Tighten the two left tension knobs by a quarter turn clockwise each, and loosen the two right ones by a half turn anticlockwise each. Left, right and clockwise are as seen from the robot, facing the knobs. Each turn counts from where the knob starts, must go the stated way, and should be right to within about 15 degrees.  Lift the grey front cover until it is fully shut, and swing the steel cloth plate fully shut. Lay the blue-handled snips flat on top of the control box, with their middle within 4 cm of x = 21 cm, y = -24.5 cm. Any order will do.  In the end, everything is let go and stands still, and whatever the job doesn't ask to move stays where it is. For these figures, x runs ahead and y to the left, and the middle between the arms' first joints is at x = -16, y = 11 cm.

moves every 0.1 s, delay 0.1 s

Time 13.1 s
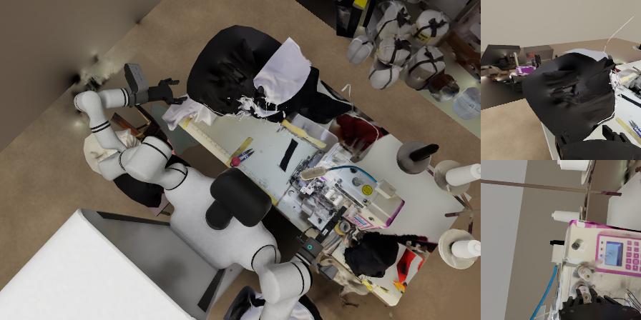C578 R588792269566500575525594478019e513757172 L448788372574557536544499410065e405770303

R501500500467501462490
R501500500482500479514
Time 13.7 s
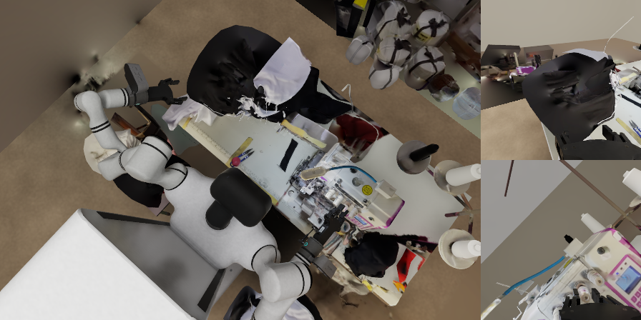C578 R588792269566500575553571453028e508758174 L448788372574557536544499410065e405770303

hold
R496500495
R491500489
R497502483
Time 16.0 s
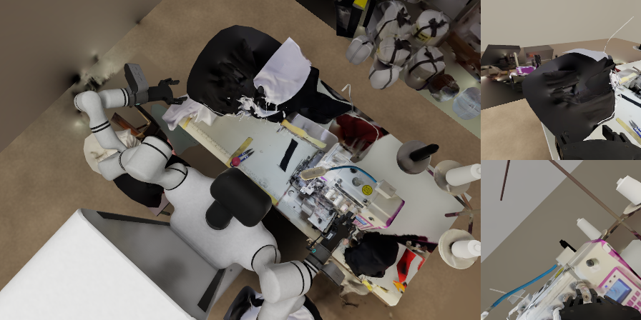C578 R594792263566500575560560447019e512757172 L448788372574557536544499410065e405770303

R500500500467500461490
R500500500467500462490
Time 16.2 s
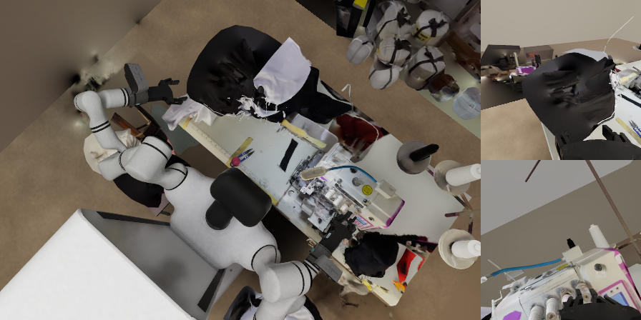C578 R594792263566500575573524436019e508758175 L448788372574557536544499410065e405770303

R500500500467500462490
R500500500467501462490
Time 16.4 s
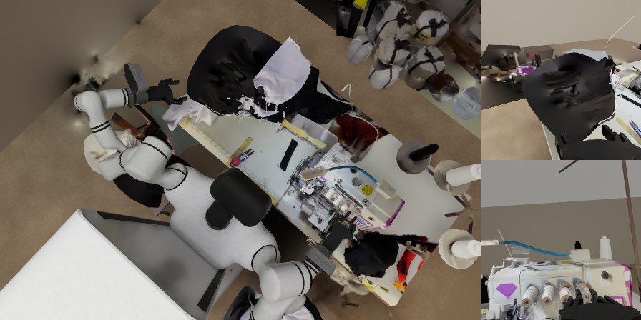C578 R594792263566500576575485435019e505760178 L448788372574557536544499410065e405770303

R500500500467501462490
R500500500467501462490e491505511
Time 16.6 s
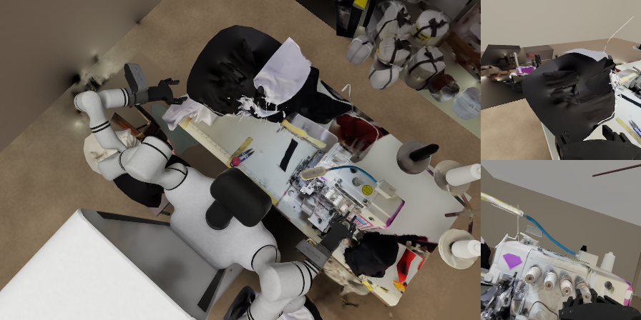C578 R594792263566500575565449443019e502761180 L448788372574557536544499410065e405770303

R500500500467500462490e493504510
R500500500467500462490
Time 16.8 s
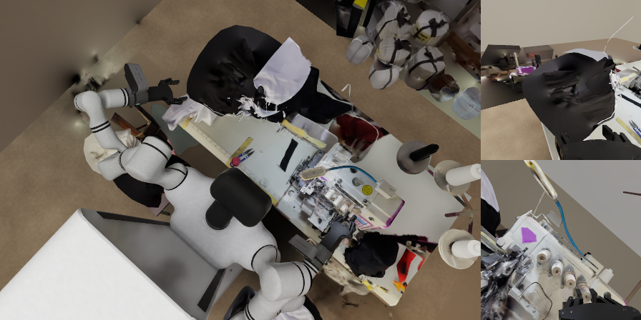C578 R594792263566500575545420461019e500762183 L448788372574557536544499410065e405770303

R500500500467500461490
R500500500467500462490
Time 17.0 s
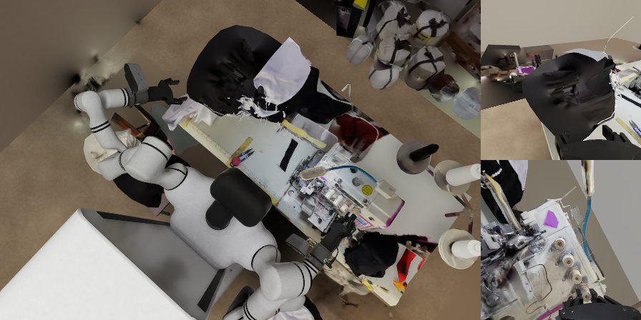C578 R594792263566500575518403484019e498763186 L448788372574557536544499410065e405770303

R500500501467500462490e495503509
R500500500467501462490e497502506
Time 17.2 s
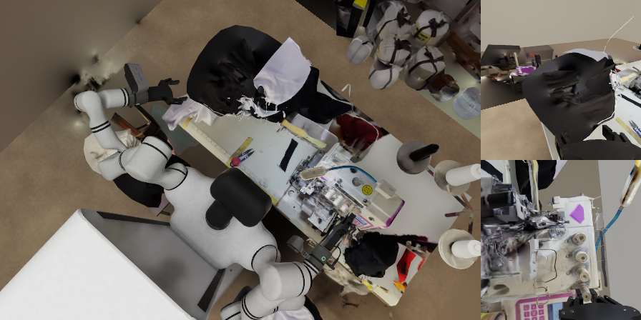C578 R594792263566500575488401511019e497764188 L448788372574557536544499410065e405770303

R500500500468500463490
R500500500467500462490
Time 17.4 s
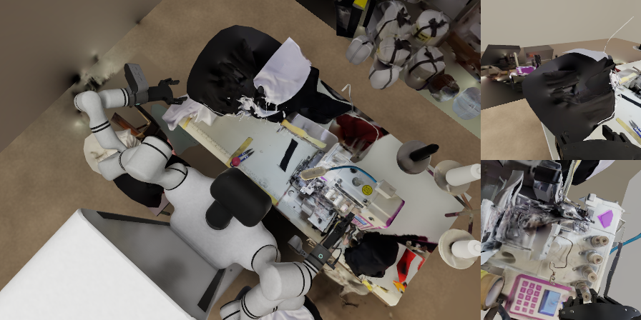C578 R594792263566500575461414534019e496764191 L448788372574557536544499410065e405770303

R500500501482500479514
R500500501497501496509e500500500
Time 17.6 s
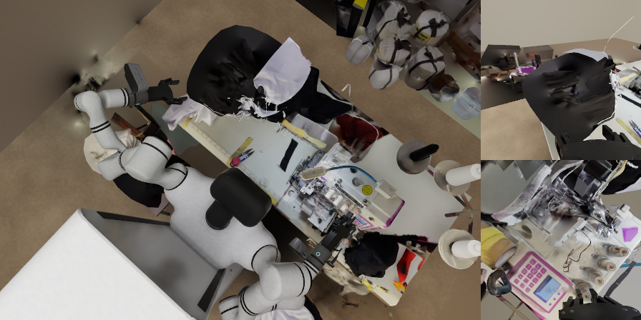C578 R594792263566500575447429547021e495765192 L448788372574557536544499410065e405770303

R500500500500501500506
hold
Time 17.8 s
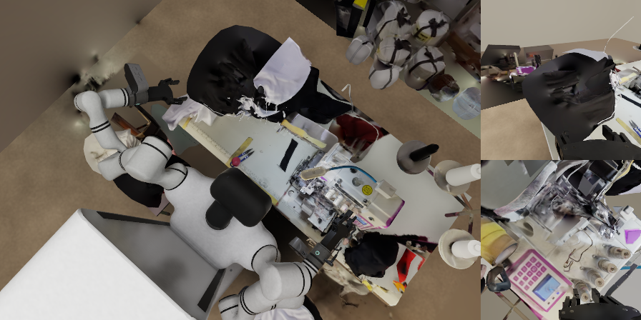C578 R594792264566500575447429547028e495765192 L448788372574557536544499410065e405770303

hold
hold
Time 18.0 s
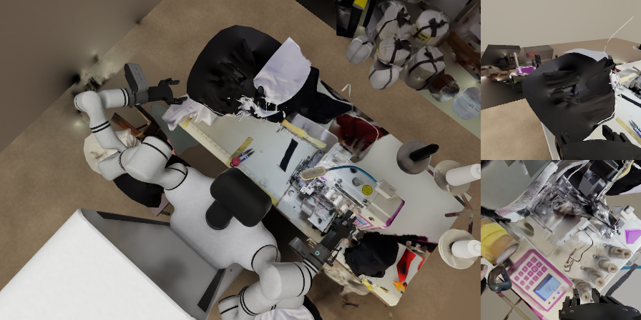C578 R594792263566500575447429547028e495765192 L448788372574557536544499410065e405770303

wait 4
R497500497 L506499497500502500500
R494500493 L511498493500504500500
R491501490501499502500 L525494485500509501486
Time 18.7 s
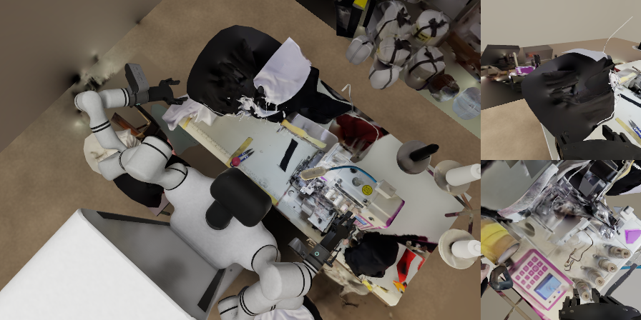C578 R593792262566500575447429547028e494764192 L450788371574558534542500409065e406770304

R490503490503499505500e500487481 L536492478500513502486
R489504490505500509500e502484477 L546490473500517502478e499498509
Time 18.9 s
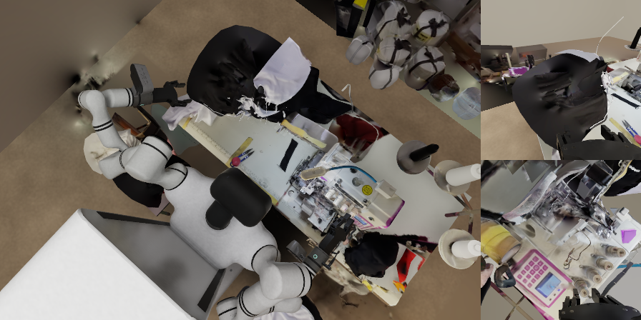C578 R591792260566500575449427545028e494762189 L457786367576559527534500406053e406770305

R488506489505500513500 L550489471500518502485e498496513
R489506491507499516495 L551489472501517502480
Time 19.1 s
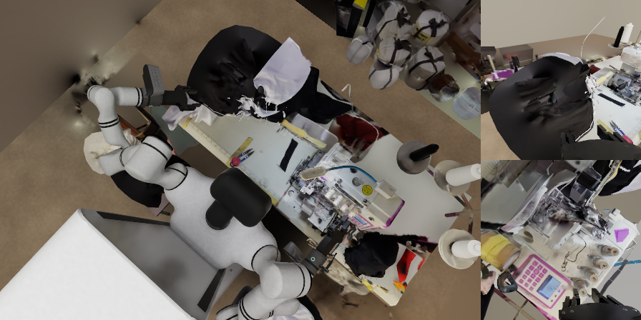C578 R588793258566503575456420542028e494759185 L468785360578560517521499402040e406770308

R489507493510499519495 L552490472501516502486
R489509494511499522494 L553492474501514502482
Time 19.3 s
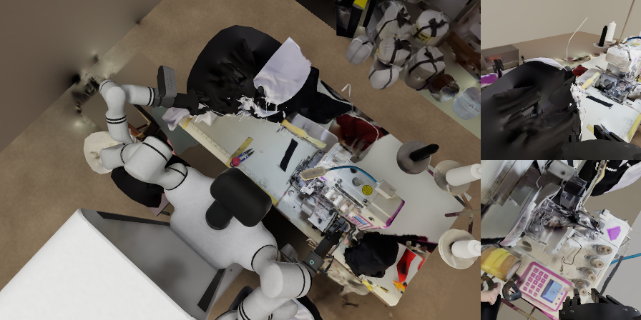C578 R586794257565506576468412535024e494756182 L479783354579561508510499401028e408770312

R489509494511498524500e510482477 L554493476501513501489
R488509494511498523500e513482477 L555495478501511501487e522502527
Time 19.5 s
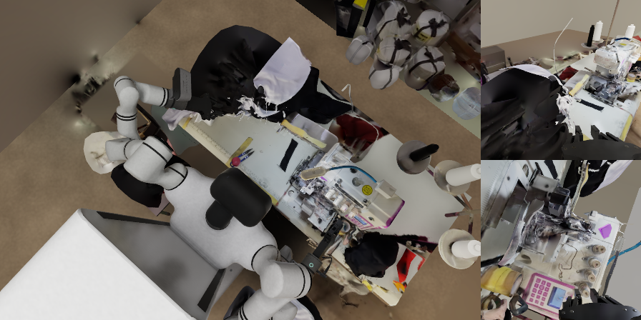C578 R584796256562511578484405526021e496752177 L490782349578562500501499400018e412770318

R488509494511499523500 L557497478501509501492e528502526
R488510494511499524495 L557500482501506502493
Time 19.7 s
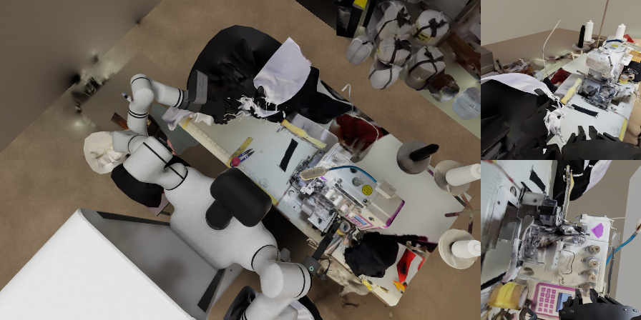C578 R581798255560514579501401517021e498749173 L501781344577563495495499400010e418771323

R488510494511499523495 L559501486501504501500
R488511495512499523494 L560506494501501502500
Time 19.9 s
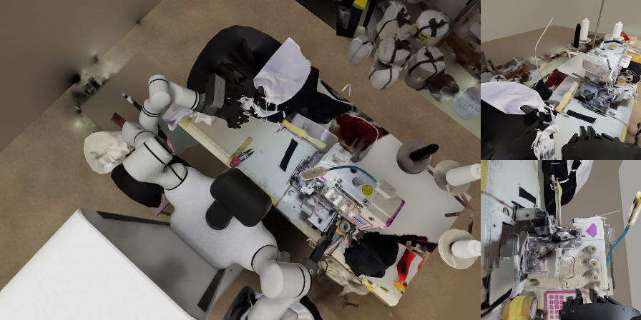C578 R579800253557518580519402509017e501746170 L513782342576565494493499400005e426771328

R488511496512499523500 L560510500501498503500
R489513497512500523495 L557515508500494504495
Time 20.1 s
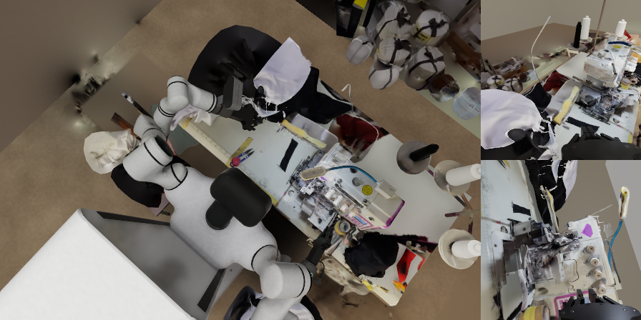C578 R576802253553520582536407499014e505745167 L525785342574567495495499400005e436772331

R489515497511501524500 L555518514500491504495
R489518498511502524500 L554521518500490505500
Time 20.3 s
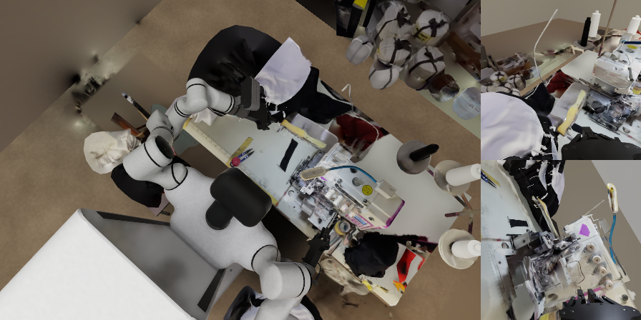C578 R574806252550522584552415491012e508744166 L536789345572570500502498400000e445771332

R489519499511503523500 L553521518500489505500
R490522500511504523500 L552521518500489505500
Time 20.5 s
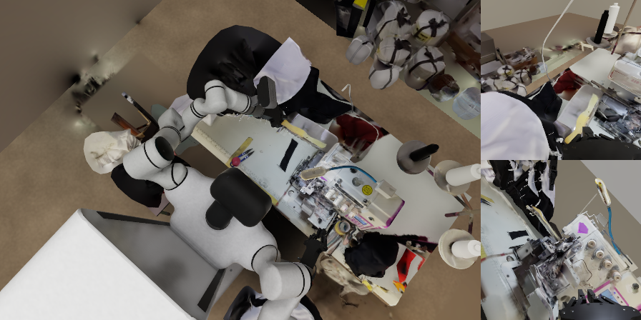C578 R571810251548524584566427483011e511745165 L546794350568573506511498401000e454770332

R491524500511504523500 L553522518500490506500e540481508
R491528502510505524500 L552522517500490506500e539476509
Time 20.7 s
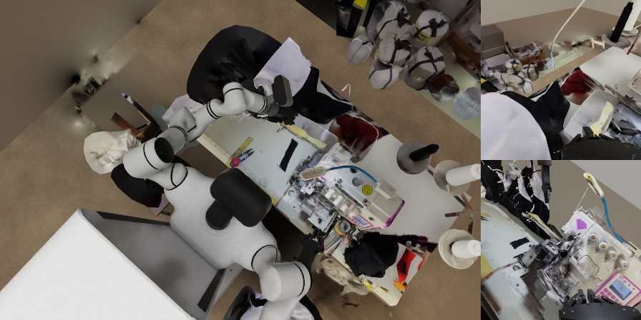C578 R569815251546526585577441476011e513747165 L557800353564576510519497402000e463767333

R491529504510506524500 L550519520502490505500
R491530504509507523495 L542523516501492504500
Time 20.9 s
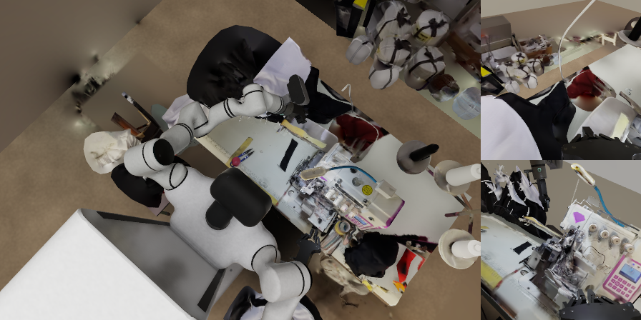C578 R567822251545529584585459468011e516750166 L566805359559579516528499404000e471762333

R492531505509507522495 L535527508500494503500
R495527507508506520500 L524530505500495502500
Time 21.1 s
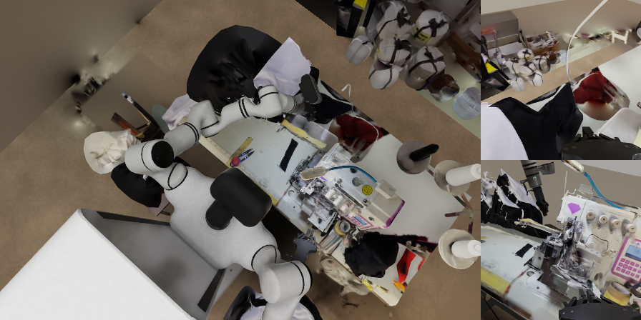C578 R565829251545532584589476462004e518753168 L573811361556581519533500406000e477759332

R498522509507505517500 L517530502500497502500e516488496
R503516512505504513496 L509528499499498502500e511491498
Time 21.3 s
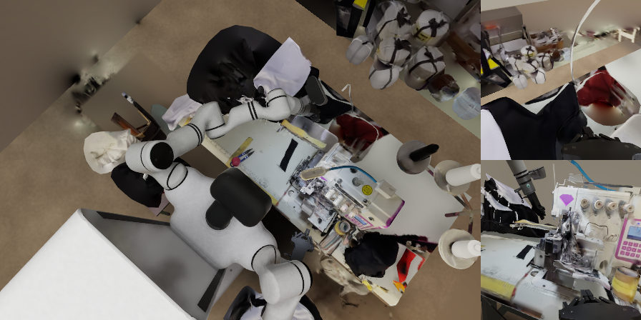C578 R564834252544533584590490457003e520756169 L577819361554582520535500406000e481756331

R505513515504503510500 L505522501500498501500
R511505518503502505500 L492511493500500500500
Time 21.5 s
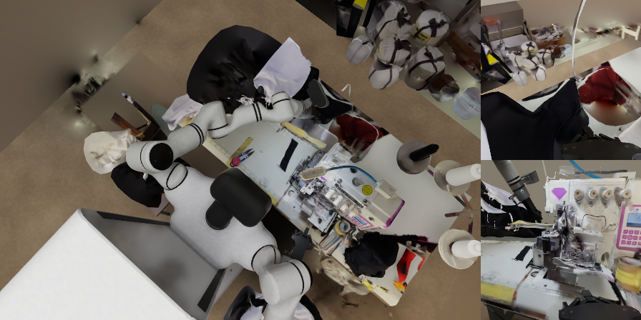C578 R566837255543534583589498455000e521758171 L578823362553582521537500407000e482756330

R514500520 L480503483500502499500
R513489517 L468503480500505499500
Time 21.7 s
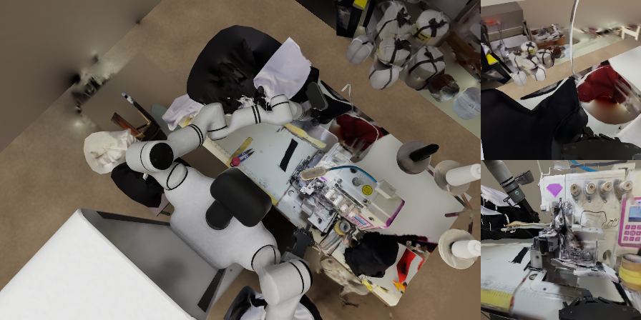C578 R568837259543534583589499454000e523760171 L575822358555581520535500406000e478760330

R508483511 L461506478500507499500e453524509
R507481507 L463506473500509498500e452518510
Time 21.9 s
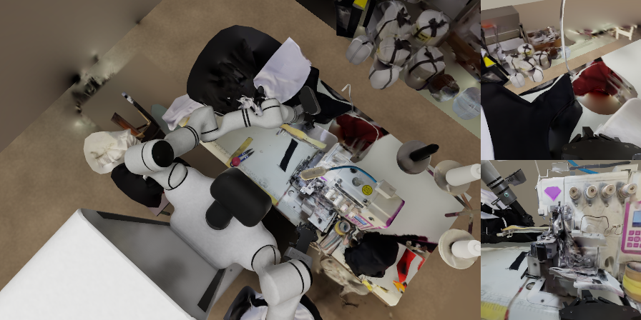C578 R569834261543535583589500454000e523759171 L568822353558580518529500404000e469765331

R510479508 L464506472500511498500
R512478511 L470504469500513498500
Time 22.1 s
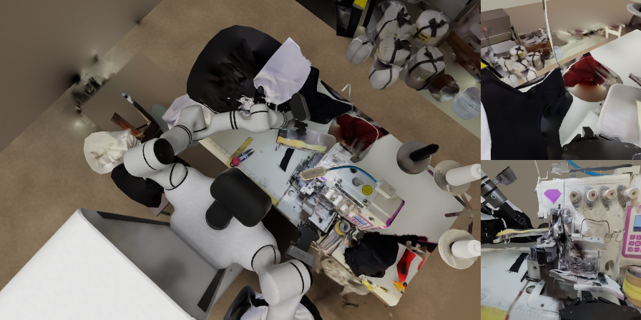C578 R571831263543535583589500454000e523757169 L562823347561578513520500402000e461768332

R512481511 L474504465500514498500
R514483513 L481502462500516496500
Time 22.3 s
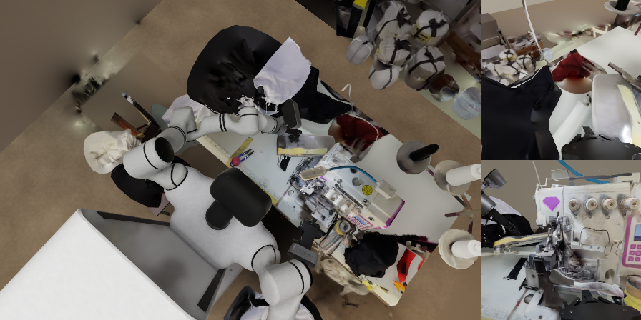C578 R573828265543535583589500454000e524756168 L557823339563577506509501400000e453771331

R515485515 L485502460499518496500e473499507
R515488516 L490501459499519496500e481494510
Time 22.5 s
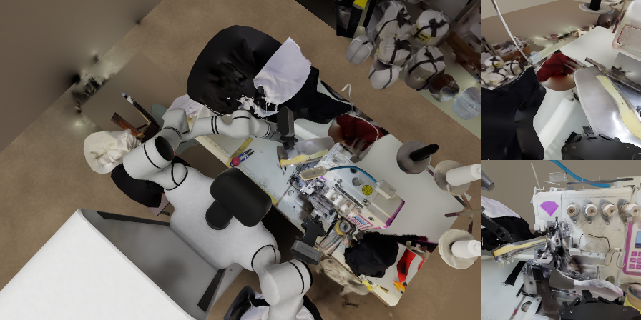C578 R575825267543535583589500454000e524756168 L554823330566575497496500400000e448771332

R515491516 L494500460499520496500
R513494514 L499500467499516497500
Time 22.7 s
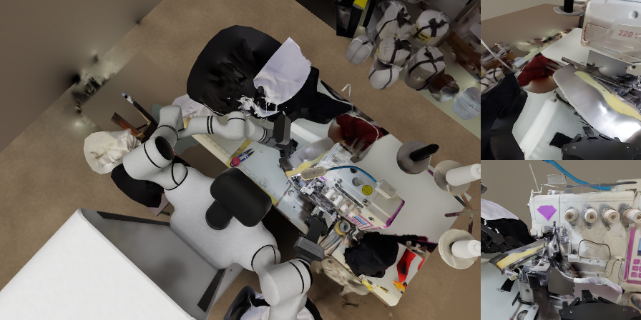C578 R578824270543535583589499454000e526757169 L553823321567573487480500402000e446770334

R510494512 L501500475499513498500
R508496509 L502500484499509498500
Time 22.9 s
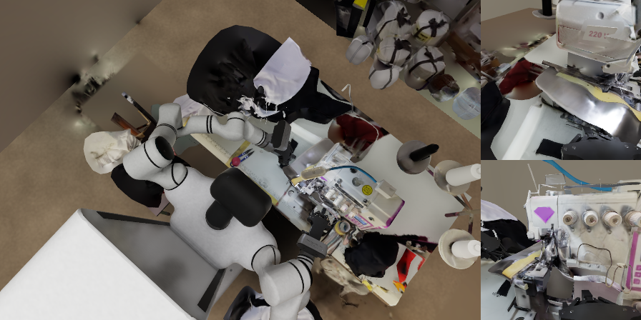C578 R580823272543535583589499454000e527758170 L553823316567572480471500404000e445769335

R507497508 L502500489499505499500
R506497508 L502500492500504500500
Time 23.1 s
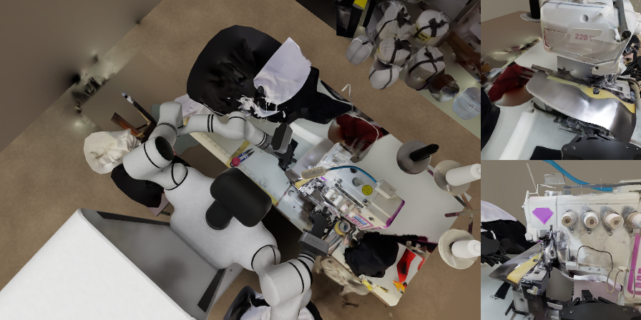C578 R581823273543535583589499455000e528758170 L553823314566571477467500406000e446769336

R506498507 L502499492500504499500
R504498505 L501500495
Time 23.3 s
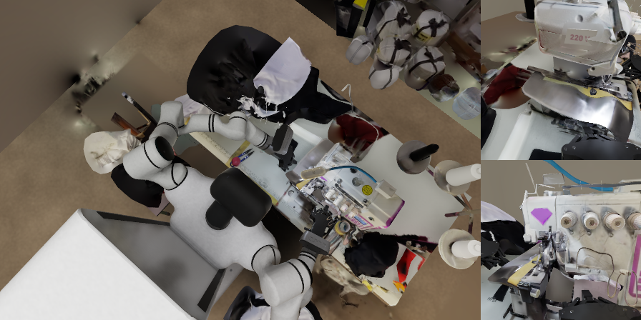C578 R582823274543535583589499454000e528759171 L554823312566571475464500407000e447768336

R502498503
R501498502
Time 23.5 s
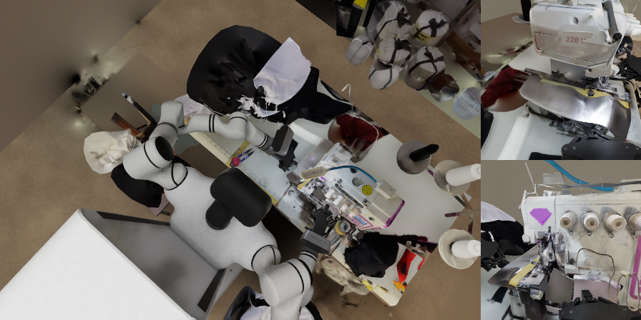C578 R582823274543535583589499454000e528759171 L554823312566571475464500407000e447768336

R501498502
R501498502
R501498502
R501498502
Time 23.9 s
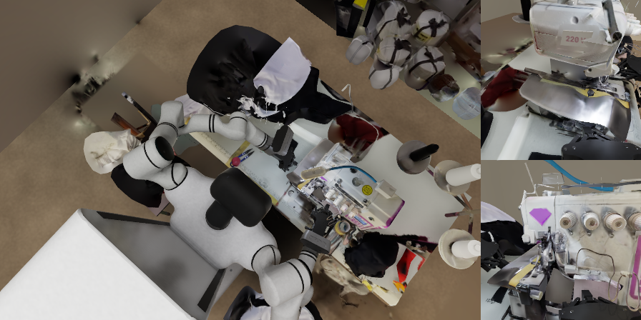C578 R582823275543534583589499454000e528759171 L554823312566571475464500407000e447768336

R501498501
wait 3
R498498496500500501514 L494498503500500500514
R496496491500500501508 L488497505499500499506
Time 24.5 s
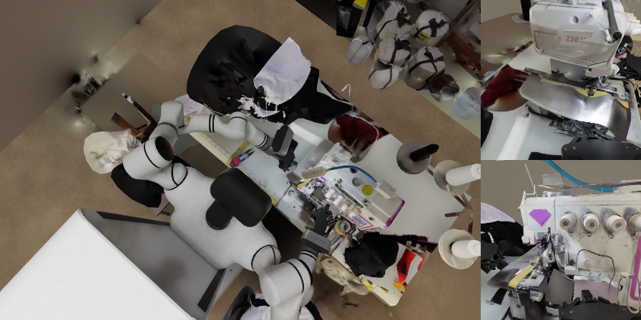C578 R582822275543534584589500454002e528759170 L553823312566570474464500407002e445768336

R491495477499500500517 L472496513499498498507
R486494467499500500512 L460493519499496498500
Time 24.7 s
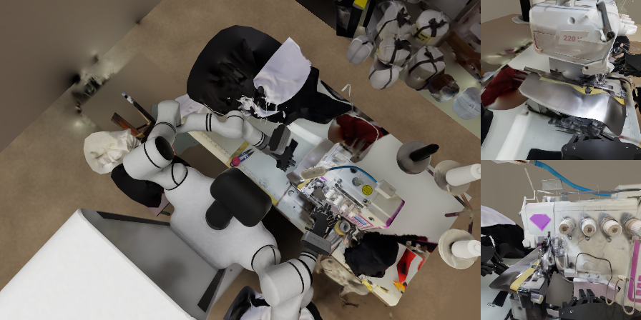C578 R581820272543533584589500454011e527756168 L548822313568569474464500407006e439768336

R484494462498500501524 L447499520500489498513
R484493462498500501517 L441503517500483497511
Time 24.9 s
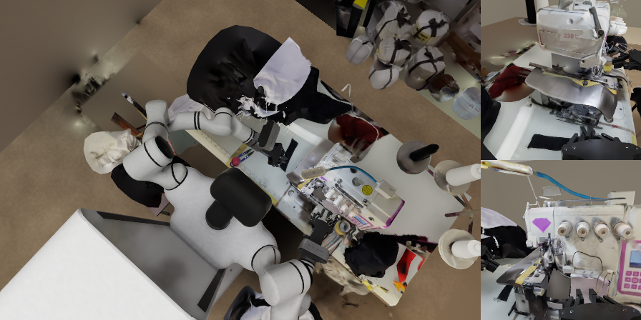C578 R578818265544533584589500454024e526751165 L539820317571567478470501405012e427768333

R487496471498500500515 L436514508499475498515e426508418
R491500481498500500507 L437518503499468498510e436503386
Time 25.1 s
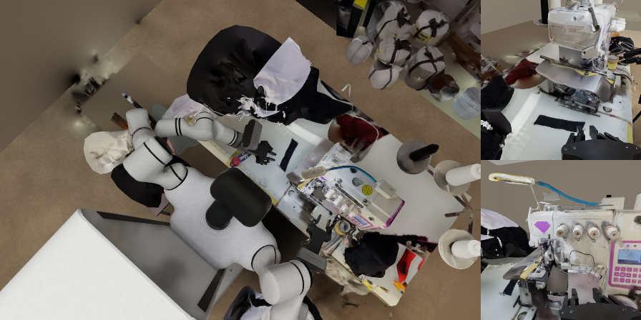C578 R576816259544533584589500454036e524746163 L526822320575565490485502401021e413769318

R495502490 L438520496498465498514
R497503494 L439519497499464498510
